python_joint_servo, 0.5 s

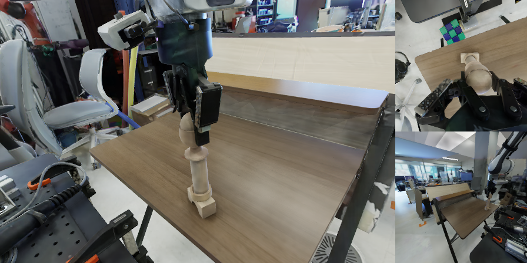R joints -12 12 -4 -134 0 147 -1, 496 -143 164, 0 0 -100, 27 96 0, 49. Camera 298 -390 326, 57 69 -45, 74 -67 -9
arm.servo_j([-0.205, 0.208, -0.077, -2.345, 0.008, 2.568, -0.013])
arm.gripper.move(0.049)

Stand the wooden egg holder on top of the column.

arm.servo_j([-0.205, 0.215, -0.077, -2.337, 0.008, 2.567, -0.013])
arm.gripper.move(0.010)
